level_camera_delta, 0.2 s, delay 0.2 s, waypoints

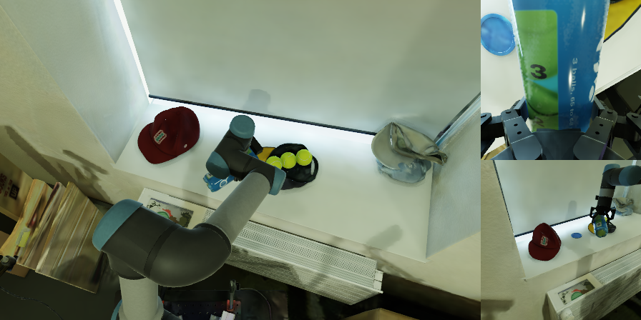R -54 1162 568, -16 99 -2, 56 8 -82, 70. Camera 1293, -1 89 46, 100 2 0

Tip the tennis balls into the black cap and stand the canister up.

R473502511532493464460
